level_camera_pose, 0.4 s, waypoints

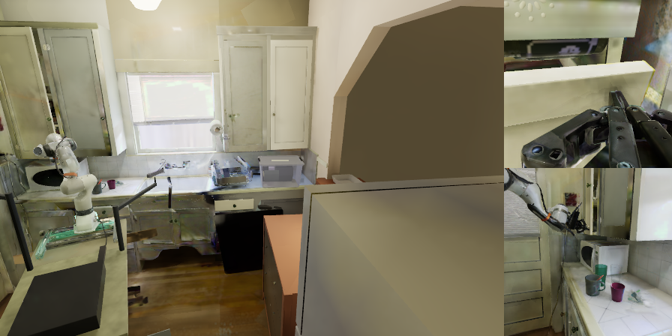R -1882 676 2508, -26 34 90, 9 94 -33, 0. Camera 1061, 0 31 95, 100 0 0
R030669877474534590509594467000

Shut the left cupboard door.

R027672886471535589510594466000
